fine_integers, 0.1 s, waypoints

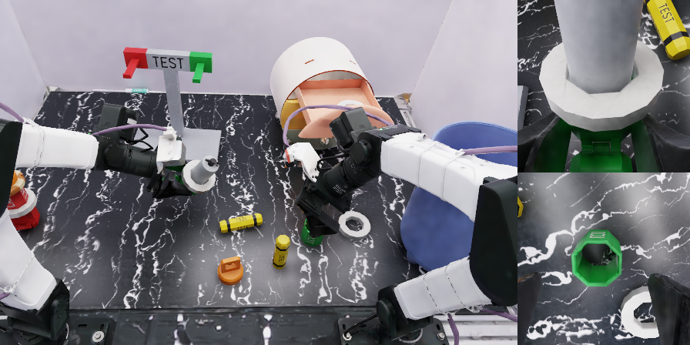R 224 -180 87, 17 48 -86, 93 -36 -1, 86. L 304 95 90, 12 -90 -41, -96 1 -29, 46. Camera -254 -10 708, 69 -6 -72, -2 -100 6
22377,-18011,8731,-22762,-15636,-6185,8644,30433,9485,8997,14251,-17308,12257,4602

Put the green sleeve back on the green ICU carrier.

22520,-17873,8140,-22768,-15524,-6181,6594,30428,9488,8993,14206,-17293,12302,3528
